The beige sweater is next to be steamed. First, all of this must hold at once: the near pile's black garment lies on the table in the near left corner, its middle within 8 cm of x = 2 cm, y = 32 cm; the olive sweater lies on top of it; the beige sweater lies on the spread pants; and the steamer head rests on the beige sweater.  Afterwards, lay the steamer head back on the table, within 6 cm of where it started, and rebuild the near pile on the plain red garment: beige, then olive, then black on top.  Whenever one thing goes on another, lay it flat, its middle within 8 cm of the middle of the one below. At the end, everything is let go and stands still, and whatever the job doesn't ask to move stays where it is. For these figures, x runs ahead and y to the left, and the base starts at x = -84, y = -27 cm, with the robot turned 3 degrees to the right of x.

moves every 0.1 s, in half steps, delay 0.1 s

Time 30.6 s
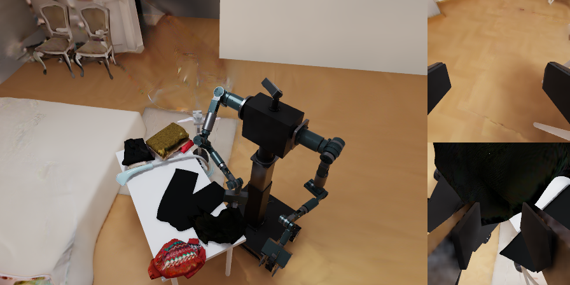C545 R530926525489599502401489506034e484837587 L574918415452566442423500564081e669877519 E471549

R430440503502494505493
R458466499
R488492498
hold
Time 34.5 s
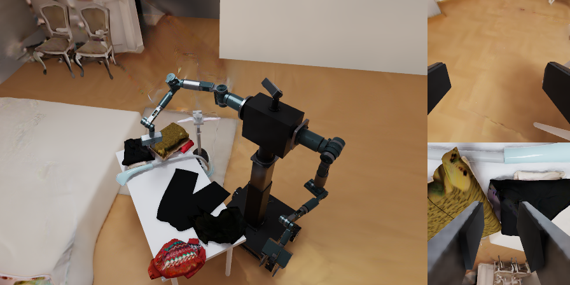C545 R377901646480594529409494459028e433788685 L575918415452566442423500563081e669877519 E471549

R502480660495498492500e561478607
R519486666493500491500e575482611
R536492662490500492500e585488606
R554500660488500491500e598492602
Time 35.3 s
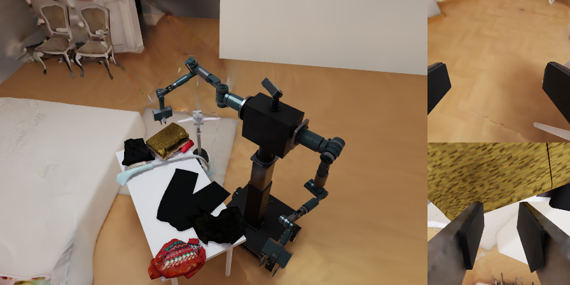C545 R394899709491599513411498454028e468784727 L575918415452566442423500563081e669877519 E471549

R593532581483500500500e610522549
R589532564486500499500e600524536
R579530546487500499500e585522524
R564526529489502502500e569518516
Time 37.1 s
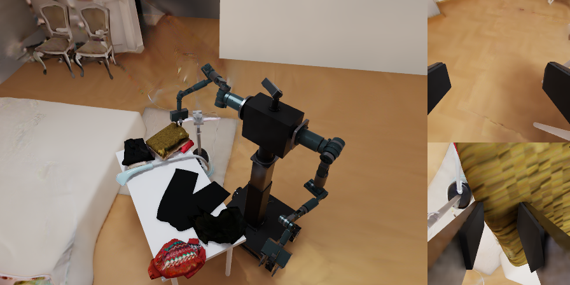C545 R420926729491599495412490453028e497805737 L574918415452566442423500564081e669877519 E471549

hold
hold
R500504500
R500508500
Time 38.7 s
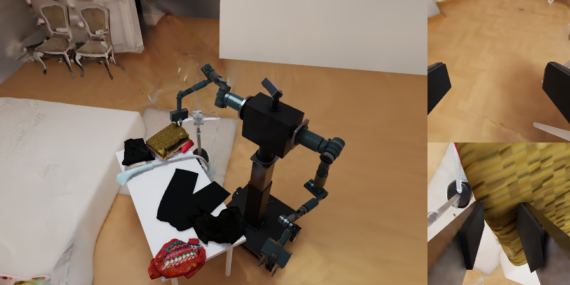C545 R420927729491599496413490453028e497805737 L574918415452566442423500564081e669877519 E471549

hold
hold
R500500500500500500472
R498500499500500500472
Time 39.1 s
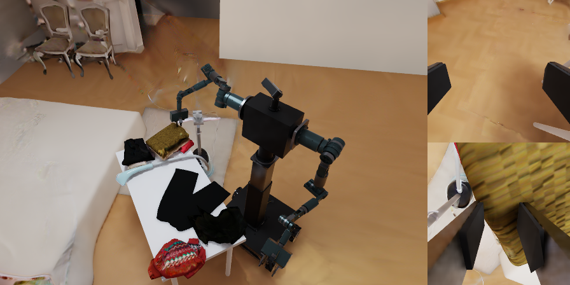C545 R420927729491599496413490452019e497805737 L574918415452566442423500564081e669877519 E471549

R498500499500500500492
R500500500500500500492
R500500500500500500492
hold
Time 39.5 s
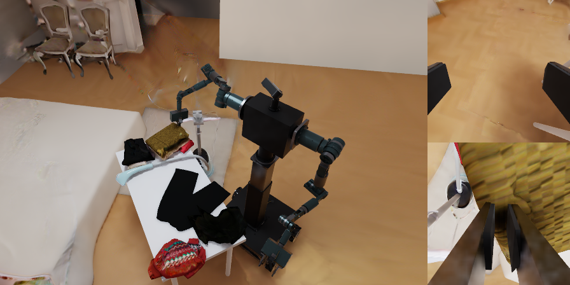C545 R420927729491599496413490452009e497804737 L574918415452566442423500564081e669877519 E471549

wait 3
R496452494
R494404489
R489392485
R481392478502502501492
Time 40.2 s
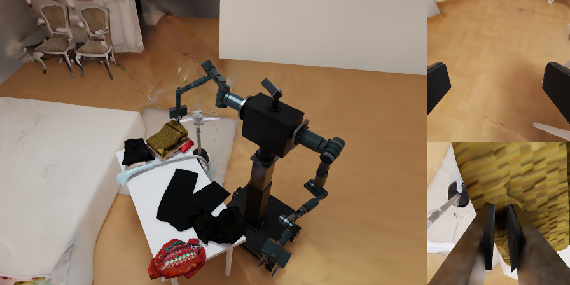C545 R419914727491599495413490453009e497796738 L574918415452566442423500564081e669877519 E471549

R474402462500506500492
R465410450500506500492
R458414443502506501492
R457418439502506501492
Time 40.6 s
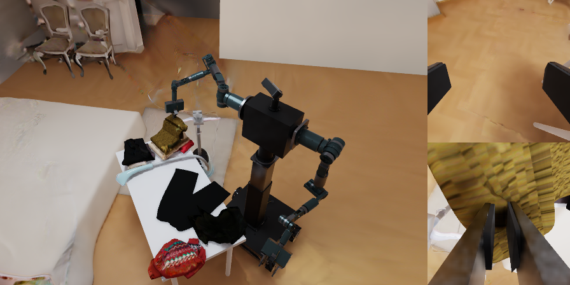C545 R413893718491600496410490457009e495786738 L574918415452566442423500564081e669877519 E471549

R456418436499506502492
R456418436499508502492
R456418436500508500492
R457418434500506500492
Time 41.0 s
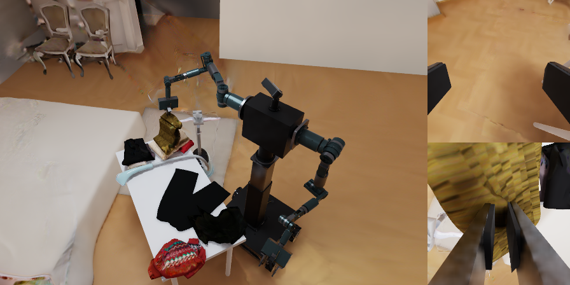C545 R404875704491600497407490464009e488782736 L574918415452566442423500564081e669877519 E471549

R459418433500506500492
R461418429499506502492
R476422422499508502492
R485426417499508502492
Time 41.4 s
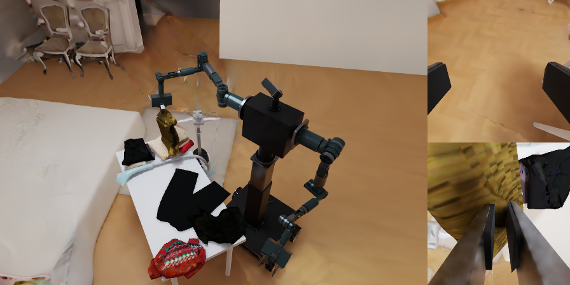C545 R396857690491600498405490469009e477781732 L574918415452566442423500564081e669877519 E471549

R497430413500508500492
R503434409500508500492
R501462447
R499490485
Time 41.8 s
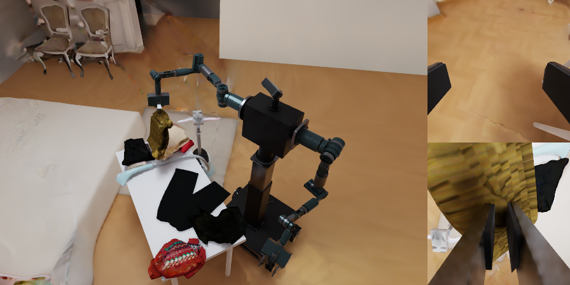C545 R396843672491600498403490476009e468781727 L575918415452566442423500564081e669877519 E471549

hold
hold
hold
R497500497e496500499
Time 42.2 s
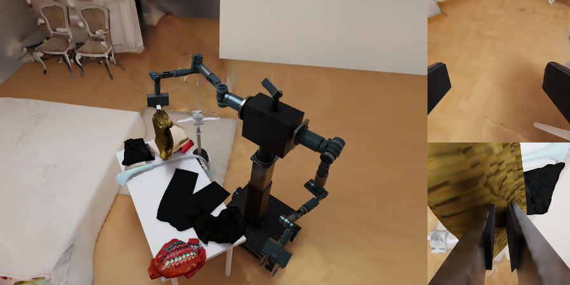C545 R395843670491600498404490475009e466781726 L575918415452566442423500563081e669877520 E471549

R495502485502502501492e487500490
R495502468504504500492e473500481
R492504450506504500492e458500471
R491506434506504500492e447502460
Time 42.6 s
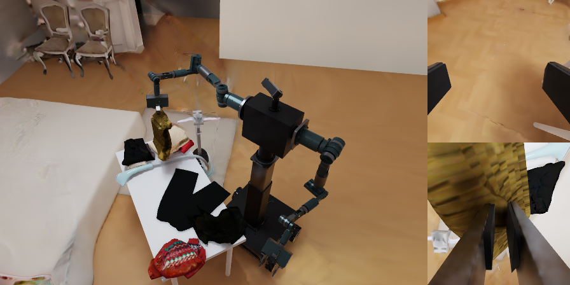C545 R394843666490600501403491478009e462781723 L575918415452566442423500564081e669877519 E471549

R492508420507504498492e438504448
R494512405508506501492e430508437
R498514392509506504492e428512425
R507516376507506503492e425516411
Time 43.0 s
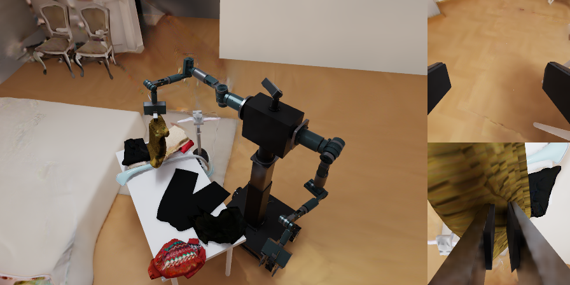C545 R393845649490599508402491483009e449783711 L574918415452566442423500564081e669877519 E471549

R516518369507508505492e428520402
R529526363507510505492e432530393
R541530355503510503492e440536383
R553532349500510504492e449542376
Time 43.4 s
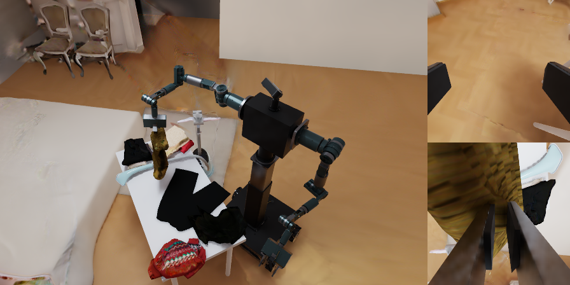C545 R397850621487598514401488491009e435788690 L574918415452566442423500564081e669877519 E471549

R568532350500510504492e460546369
R582532352499510504492e472550365
R591530357496514505492e486554368
R603530364495514502492e499556367
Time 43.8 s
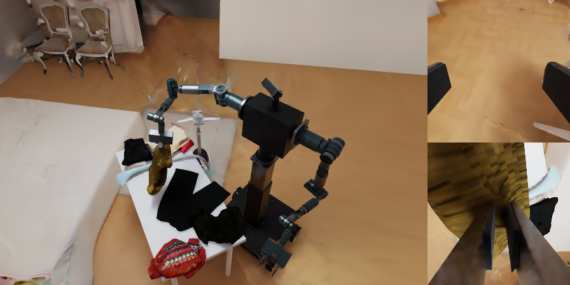C545 R412856590484598515401484502009e428798663 L574918415452566442423500564081e669877519 E471549

R613526374493514502492e511556376
R617522384491514501492e522556382
R622518395490514498492e532554388
R623512408491514496492e539550397
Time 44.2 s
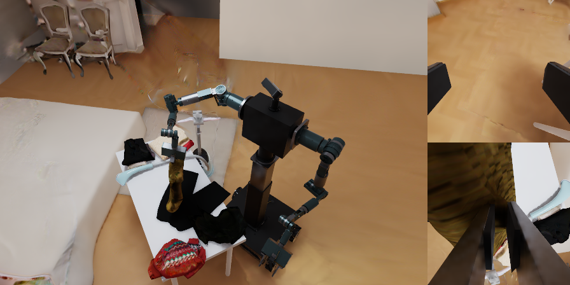C545 R435861564484598511403482516009e430810637 L574918415452566442423500564081e669877519 E471549

R616508422491514496492e543544409
R609506433491512495492e546540419
R597502447493512495492e544534431
R585500458495510496492e541526443
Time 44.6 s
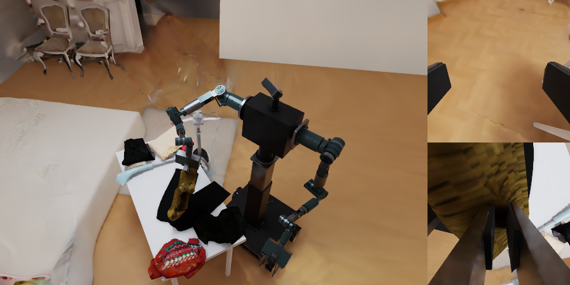C545 R459862548487599507405486528009e439819618 L574918415452566442423500564081e669877519 E471549

R569498466495508496492e534520455
R549498478497506497492e525514469
R528498487e515508484
R510498495e507504494
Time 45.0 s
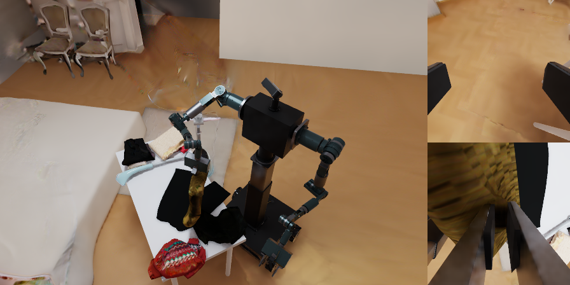C545 R472862542490599505407489534009e445823609 L574918415452566442423500564081e669877519 E471549

hold
hold
hold
hold
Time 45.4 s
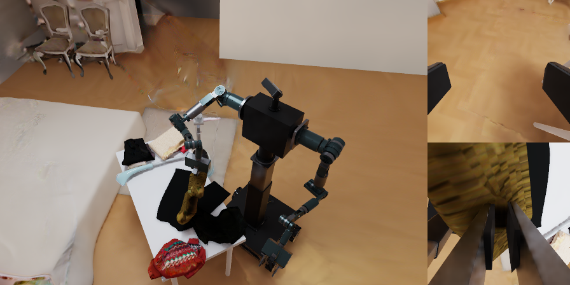C545 R472862541490599505407489534009e446823608 L574918415452566442423500564081e669877519 E471549

hold
R511514494e506506496
R543550476502498494492e522516481
R588596461505496491492e544528463
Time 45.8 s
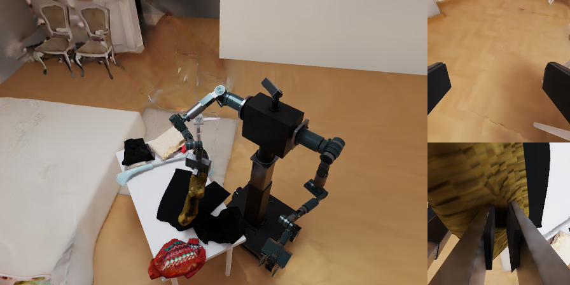C545 R474864540491599504407490534009e448824607 L574918415452566442423500564081e669877519 E471549

R624636455509492493492e567538448
R651658459509490493492e585540440
R671672473508488497492e598542439
R667672484504486501492e607536444
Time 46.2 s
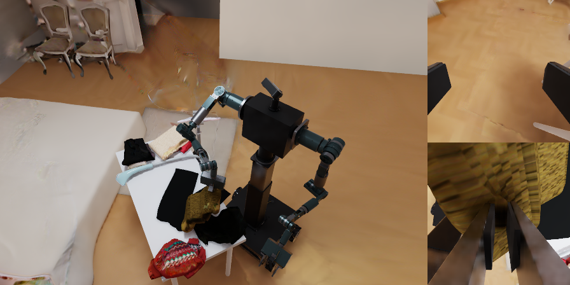C545 R501894530495600509405493529009e462831597 L574918415452566442423500564081e669877519 E471549

R657658493500484504492e608530452
R636634496495484507492e604522458
R610604497492486505492e589514470
R580570498492488505492e568508479
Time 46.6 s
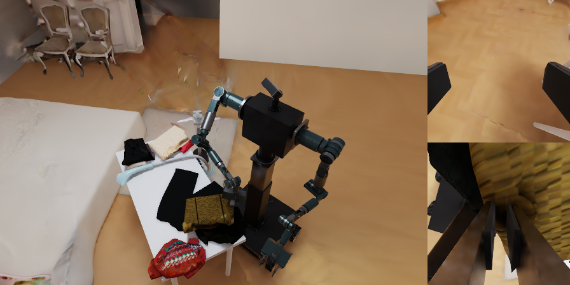C545 R533926528491599506402490519009e483837587 L574918415452566442423500564081e669877519 E471549

R546538496494492504492e543504489
R519512501e517502496
R504504501
hold
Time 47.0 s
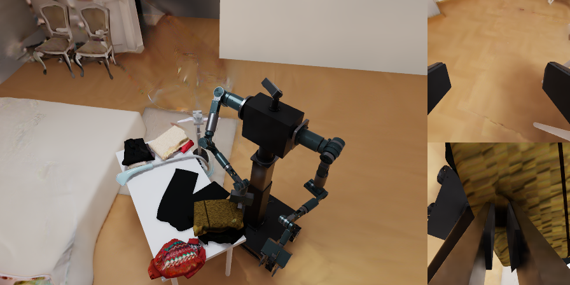C545 R542933527489599501402489515009e492838585 L574918415452566442423500564081e669877519 E471549

hold
hold
R500500500500500500526
R500500500500500500526
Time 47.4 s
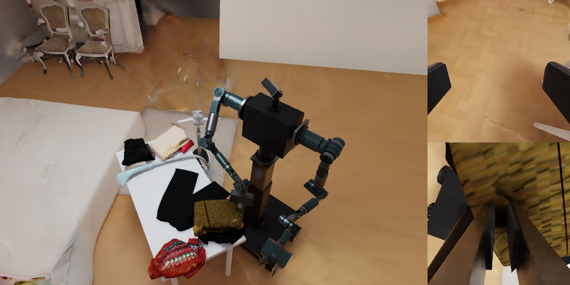C545 R542933527489599501402489515016e492838585 L574918415452566442423500564081e669877519 E471549

R500500500500500500512
hold
hold
hold
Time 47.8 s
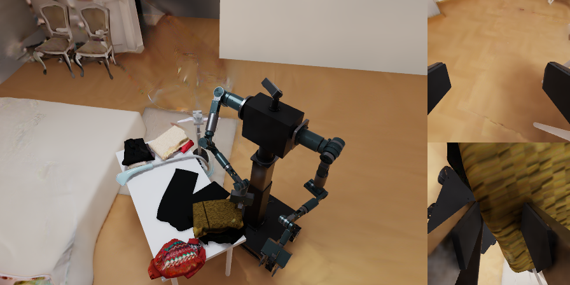C545 R542933527490599501402489515034e492838585 L574918415452566442423500564081e669877519 E471549

R497462501
R496422500
R477416498499500502500
R456426498500502504500
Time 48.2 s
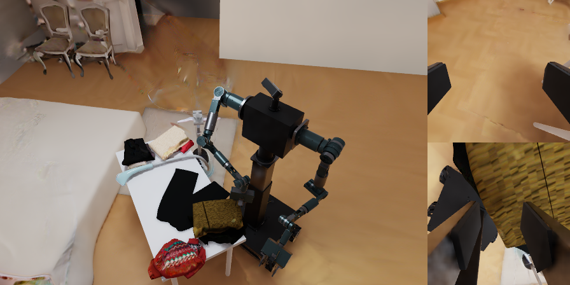C545 R541923527489599501402489515034e488835584 L574918415452566442423500564081e669877519 E471549

R442432499500504504500
R435436501500504506500e456482509
R433438502502504507500e458482510
R439438502502504505500
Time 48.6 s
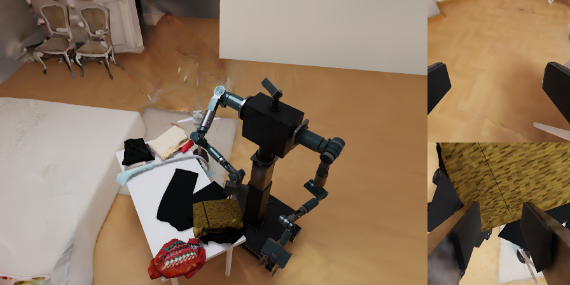C545 R529908528485599503403485517034e479829584 L574918415452566442423500564081e669877519 E471549

R464466499
R490492498
hold
hold
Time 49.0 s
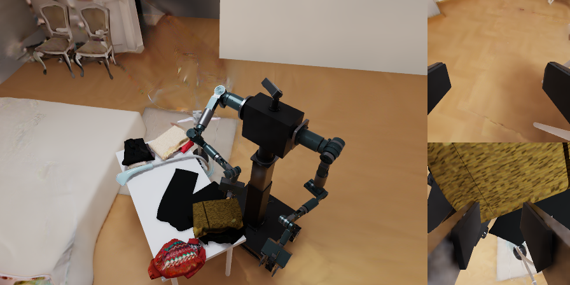C545 R522902528483598504403482519034e473826585 L574918415452566442423500564081e669877519 E471549

hold
R487504501e492498503
R450512507500504504500e472494513
R400522515503508510500e450486526
R355530526505512510500e427476540
R313530542506518513500e409466557
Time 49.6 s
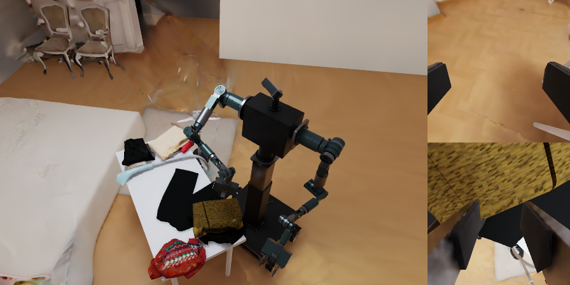C545 R508905530480598506405479522034e466823590 L574918415452566442423500564081e669877519 E471549

R282524560507522515500e401456574
R260516584509526516500e397448591
R253504607507528515500e400440605
R256494629505532515500e407432621
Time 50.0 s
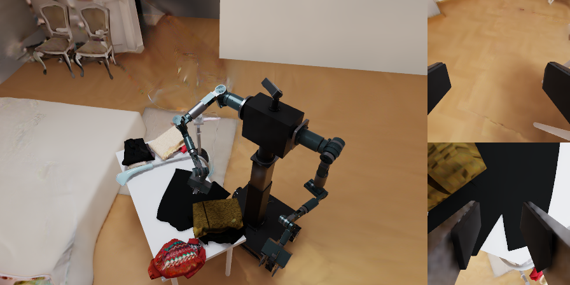C545 R461910545471595515412468536034e445814606 L574918415452566442423500564081e669877519 E471549

R267482650506536513500e422430631
R288474667505536510500e439432637
R316470673501536509500e454434641
R344468678498536506500e470438640
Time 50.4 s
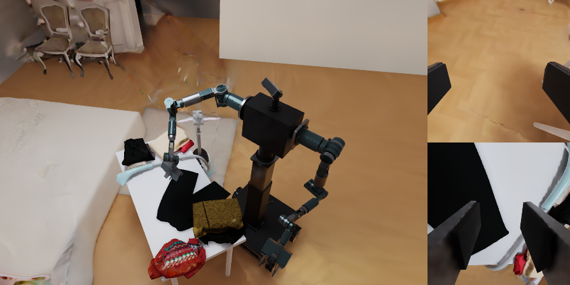C545 R413906577469591526427460556034e430800633 L575918415452566442423500564081e669877519 E471549

R380470668499532504500e485448627
R405474652497530503500e497458614
R433482629497524503500e505470594
R460486594497518501500e507480567
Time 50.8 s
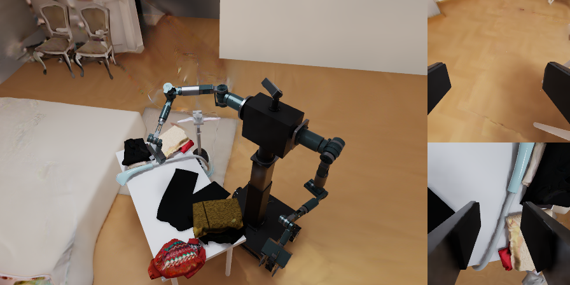C545 R389901611473591531443459571034e426789658 L574918415452566442423500564081e669877519 E471549

R479494556498512499500e506488541
R492498521e502496516
R499498504
hold
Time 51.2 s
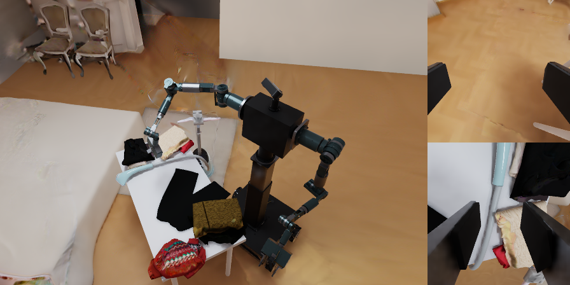C545 R385900622475592531448460576034e427787667 L574918415452566442423500564081e669877519 E471549

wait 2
R496500511e502498507
R487498540497506501500e505492527
R479494578496516500500e512488554
R474492612496524500500e521484579
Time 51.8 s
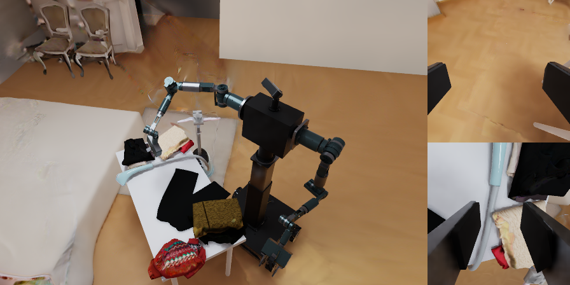C545 R383899627476592531451461578034e428785672 L575918415452566442423500564081e669877519 E471549

R477492643494528500500e533482598
R487496667490534498500e547482617
R502504681486540499500e562488627
R526512688483542500500e580494632
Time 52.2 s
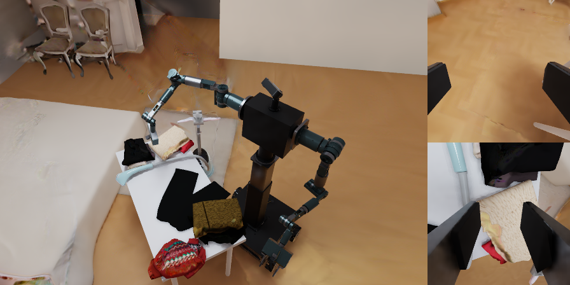C545 R380898657483594529469467589034e436782692 L575918415452566442423500563081e669877520 E471549

R552522687481544499500e596502629
R575536677479546498500e609514622
R594546665480546496500e617520608
R606556629477544498500e621534592
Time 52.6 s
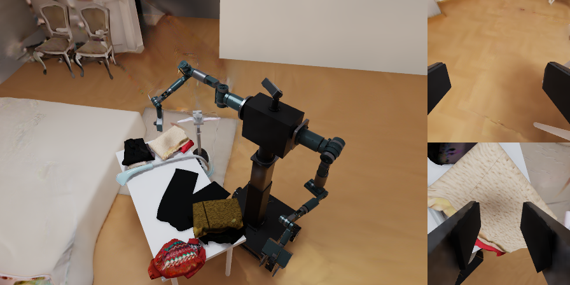C545 R392904696492598519500481598034e457783718 L575918415452566442423500563081e669877519 E471549

R615562602477542498500e619538574
R617564580477538498500e614540559
R609560557482534497500e602538542
R591550535484528496500e584534528
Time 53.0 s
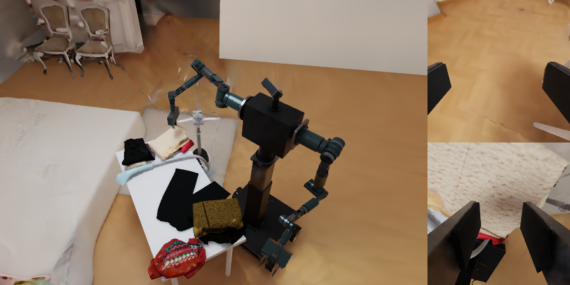C545 R416917717497600503529498596034e481790734 L575918415452566442423500564081e669877519 E471549

R570540518488520498500e564526518
R539524509494512500500e535516509
R516508504e516506504
hold
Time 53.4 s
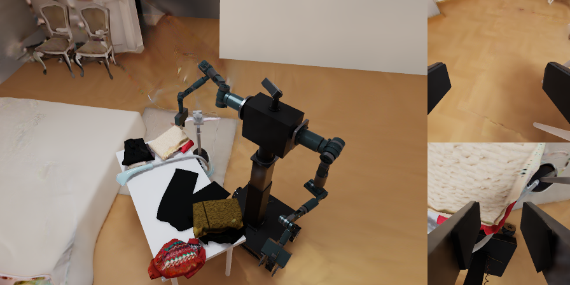C545 R429924721499600496542504591034e493795738 L574918415452566442423500564081e669877519 E471549

hold
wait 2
R500510500e500510500
R500534500500498500500e503534497
R501558498500494500500e505560493
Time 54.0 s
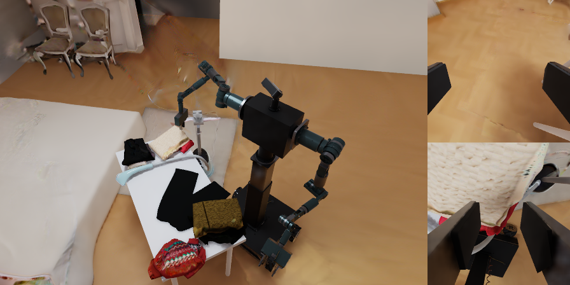C545 R428926721498600496542505591034e493798738 L574918415452566442423500564081e669877519 E471549

R499570491499494502500e502572490
R498566484497494501500e499566487
R497546486e496548488
R495518492e496520494
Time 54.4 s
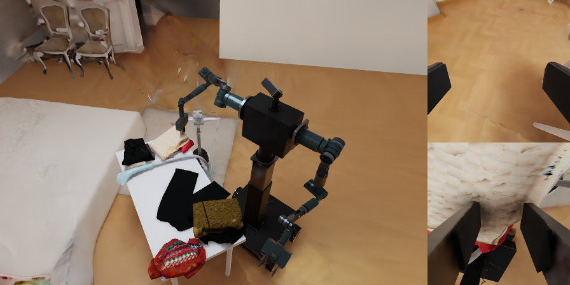C545 R428939720498600496537505593034e494810736 L574918415452566442423500564081e669877519 E471549

R499504497
hold
hold
hold
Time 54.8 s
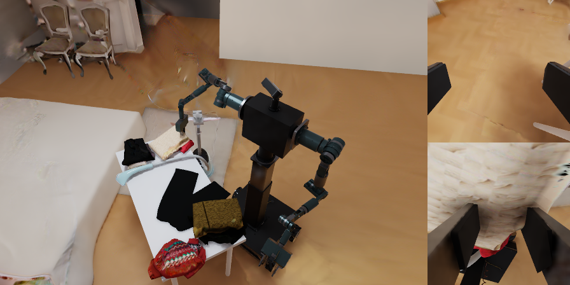C545 R428941719498600495537505593034e493812735 L574918415452566442423500564081e669877519 E471549

R500504500
R500508500
R500506500
R500506500
R500508500
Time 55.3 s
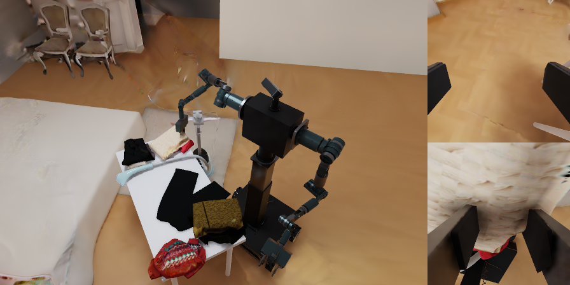C545 R428942719498600495537505593034e493813735 L574918415452566442423500564081e669877519 E471549

R500506500
R500500500
R500500500
hold
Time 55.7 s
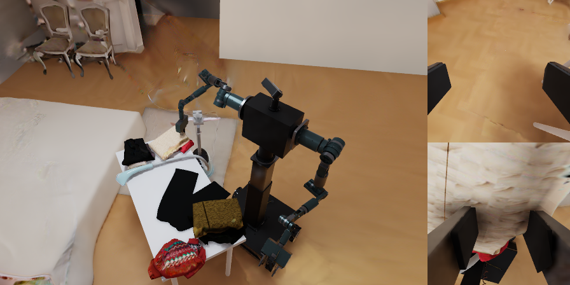C545 R428942719498600495538505593034e493814735 L574918415452566442423500564081e669877519 E471549

R500498500
R502496501
hold
hold
R500500500500500500466
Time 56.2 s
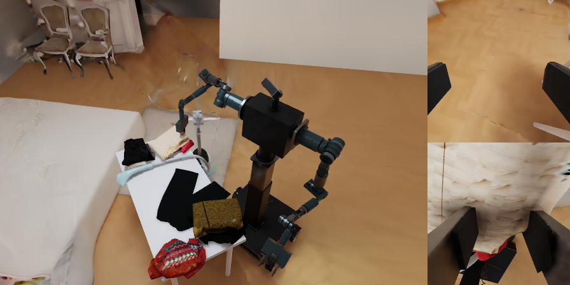C545 R429942720498600496537505593034e494813735 L574918415452566442423500564081e669877519 E471549

R500500500500500500466
R498500499500500500488
R498500499500500500492
R500500500500500500492
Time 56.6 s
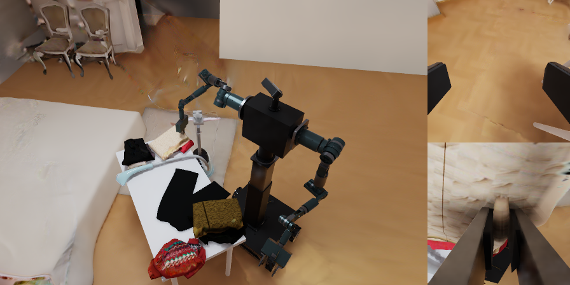C545 R429942720498600495537505593009e493812735 L574918415452566442423500564081e669877519 E471549

R500500500500500500492
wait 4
R498454495
R495406492
R496394494
R490396488
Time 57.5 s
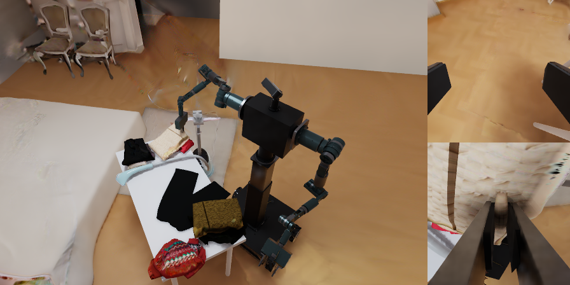C545 R428930718498600495537506593009e493803737 L574918415452566442423500564081e669877519 E471549

R482402474
R474406462
R468408456
R465412452
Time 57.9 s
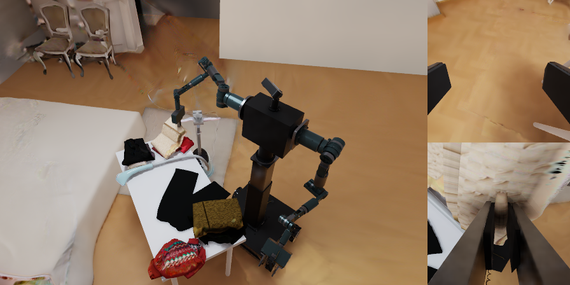C545 R423908710498600495537505593009e491789737 L574918415452566442423500564081e669877519 E471549

R464412450
R464412450
R464412450
R464412450
